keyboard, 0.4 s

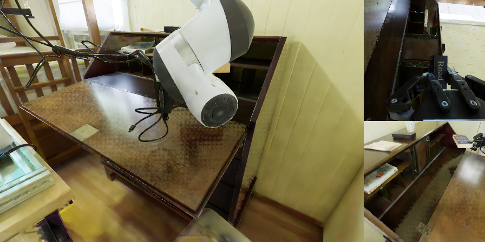R -1 127 609, -19 0 98, -7 -100 -2, 28. Camera 285, 0 47 88, 100 -1 0

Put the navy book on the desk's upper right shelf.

> d26 r5 w37 e4 j1 x28
